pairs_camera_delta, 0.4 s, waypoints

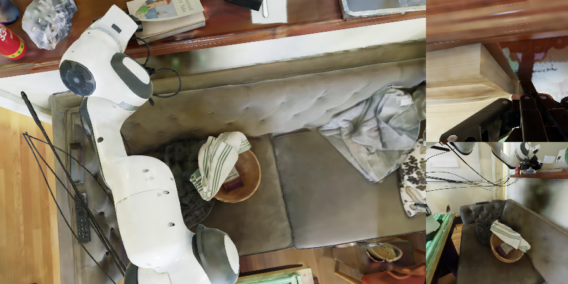R -244 -351 733, 2 -69 72, -100 -2 1, 0. Camera 1028, 0 -15 -99

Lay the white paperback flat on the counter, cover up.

position x=+27 y=+16 z=-7 rotation rx=-0.4 ry=-0.6 rz=-0.1
